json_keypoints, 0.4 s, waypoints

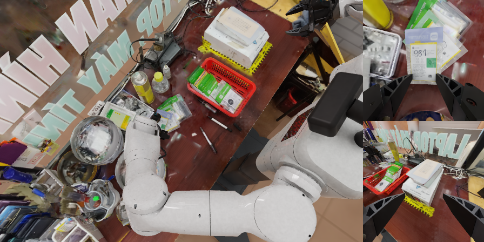R 258 -514 212, 70 41 -59, 51 -86 0, 89. L 439 172 18, 8 -23 -97, -94 -33 0, 59. Camera 189 290 1052, 18 -21 -96, -78 -62 -1
{"right": {"points": [174.9, -562.8, 282.7, 230.7, -466.8, 211.7, 286.2, -560.8, 212.0]}, "left": {"points": [430.0, 199.8, 134.0, 402.0, 159.5, 17.6, 476.5, 185.4, 17.4]}}

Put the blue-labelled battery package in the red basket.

{"left": {"points": [377.1, 113.9, 239.8, 371.8, 70.8, 123.5, 420.5, 112.8, 123.5]}}
